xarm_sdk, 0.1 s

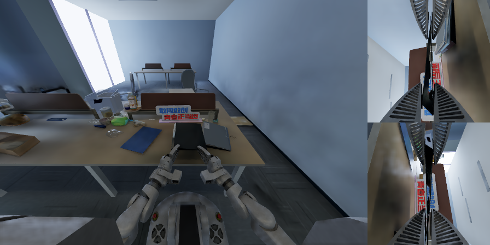R 357 -77 125, 90 44 1, 1 -5 100, 10. L 351 63 135, 93 -37 -3, -1 5 -100, 25. Base. Camera -113 23 636, 84 0 -55, 0 -100 0
right.set_servo_cartesian([356.7, -76.7, 125.1, 89.3, -2.7, 116.4])
right.set_gripper_position(74)
left.set_servo_cartesian([351.0, 62.8, 135.4, -91.6, 2.2, -111.5])
left.set_gripper_position(176)
base.move(0.0, 0.0, 0.0)

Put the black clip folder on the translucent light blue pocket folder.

right.set_servo_cartesian([365.0, -101.8, 124.0, 89.1, -3.2, 115.5])
right.set_gripper_position(0)
left.set_servo_cartesian([361.7, 37.7, 135.6, -91.7, 2.7, -112.8])
left.set_gripper_position(0)
